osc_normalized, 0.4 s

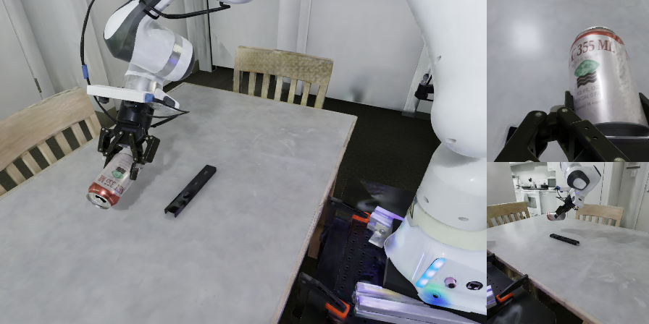R 638 95 110, -9 70 -71, 99 11 -1, 64. Camera 144 493 558, 34 -73 -59, -90 -43 0

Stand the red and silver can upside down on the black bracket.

[-0.133, -0.166, 0.028, -0.455, -0.021, -0.028, -0.44]
